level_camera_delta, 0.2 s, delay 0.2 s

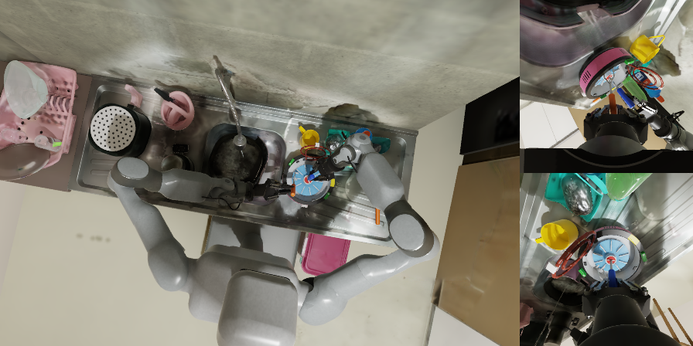R 208 1348 97, -38 89 -24, 48 -3 -88, 20. L 126 1340 50, 94 33 5, 16 -58 80, 19. Camera 1490, 0 100 9, 100 0 0

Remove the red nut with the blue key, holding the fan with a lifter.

R500501500499493500480 L497501505500506500481
